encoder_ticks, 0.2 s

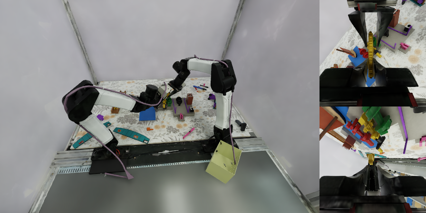R joints 25 112 96 -63 -30 68, 308 -31 157, -6 53 -85, -66 -66 -36, 29. L joints -56 79 38 17 -18 16, 273 16 145, 75 -55 -38, -66 -65 -38, 17. Camera -381 67 707, 73 -6 -69, -8 -100 0
2329,3322,3136,1328,1707,2819,29,1413,2942,2477,2242,1847,2231,17

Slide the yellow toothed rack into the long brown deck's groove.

2331,3335,3134,1349,1707,2827,29,1413,2942,2477,2242,1847,2231,0
